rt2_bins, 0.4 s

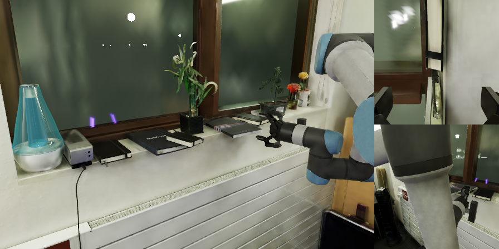R 667 -224 9, 99 16 -1, -1 0 -100, 85. Camera -20 620 312, 79 -56 -27, -58 -82 0

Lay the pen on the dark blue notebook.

0 128 127 129 128 128 128 0
